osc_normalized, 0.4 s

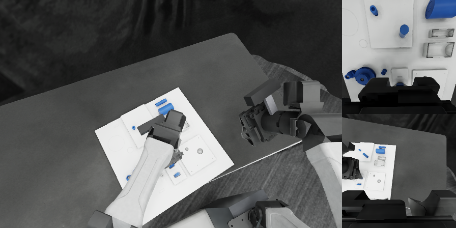R 239 -316 173, 54 11 -83, 18 -98 -1, 60. L 278 -62 35, 12 0 -99, 9 -100 1, 18. Camera 147 0 762, 38 -18 -91, -43 -90 0

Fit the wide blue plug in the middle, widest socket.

[0.000, 0.000, 0.000, 0.000, 0.000, 0.000, -0.61, -0.019, 0.003, -0.011, 0.029, -0.243, 0.006, 0.87]
